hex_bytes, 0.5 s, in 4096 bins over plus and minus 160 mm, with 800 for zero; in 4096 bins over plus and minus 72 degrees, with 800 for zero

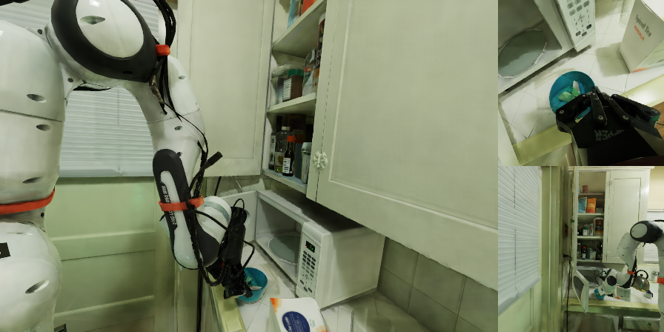R 28 452 553, 66 74 14, -7 24 -97, 5. Camera 503, 1 13 99, 100 -7 0

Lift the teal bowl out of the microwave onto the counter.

7FA7FF80D800800800FFF
